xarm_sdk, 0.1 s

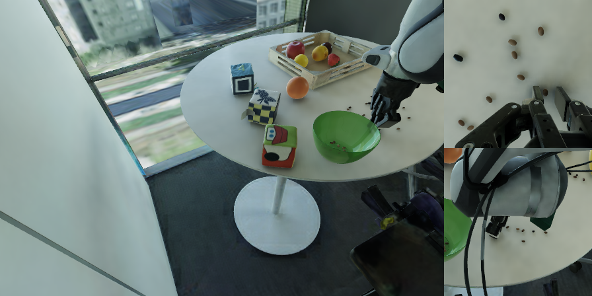R 440 3 14, 0 0 -100, -87 49 0, 22. Camera 115 517 471, 67 -15 -73, -32 -94 -10
arm.set_servo_cartesian([440.4, 2.9, 14.2, -179.9, -0.1, -119.3])
arm.set_gripper_position(211)

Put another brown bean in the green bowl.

arm.set_servo_cartesian([441.2, 2.0, 14.0, -179.9, -0.1, -119.3])
arm.set_gripper_position(191)
